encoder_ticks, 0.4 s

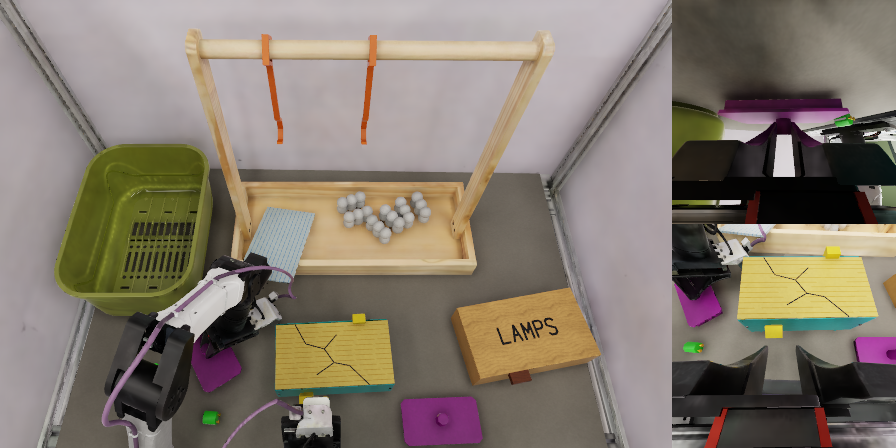R joints 90 107 70 -49 65 85, 141 35 101, 89 3 -45, 3 -100 0, 45. L joints -20 119 81 -69 -12 36, 287 260 37, -20 29 -94, -85 -53 1, 22. Camera 4 -2 1050, 50 0 -86, 1 -100 1
3072,3263,2842,1496,2793,3015,45,1818,3397,2974,1262,1910,2455,22

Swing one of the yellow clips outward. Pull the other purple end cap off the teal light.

3078,3275,2860,1489,2806,3018,46,1819,3419,2970,1257,1870,2457,0
